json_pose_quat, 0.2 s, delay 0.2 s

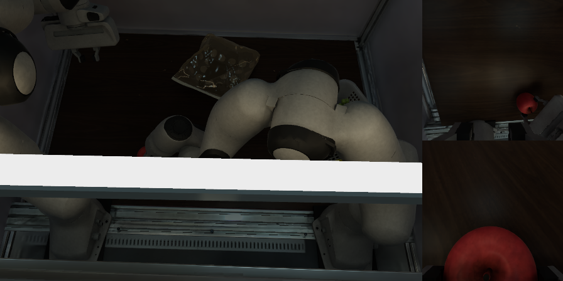R 191 204 60, 13 39 -91, 89 -45 -6, 66. L 401 376 273, -46 -12 -88, 4 -99 12, 27. Camera -298 19 1150, 45 -1 -89, 3 -100 2
{"right": {"position": [0.191, 0.204, 0.060], "rotation": [0.135, -0.837, -0.505, -0.160], "gripper": 0.066}, "left": {"position": [0.401, 0.376, 0.273], "rotation": [0.063, 0.970, 0.004, -0.236], "gripper": 0.027}}

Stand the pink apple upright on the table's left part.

{"right": {"position": [0.199, 0.218, 0.058], "rotation": [0.139, -0.839, -0.498, -0.168], "gripper": 0.061}}
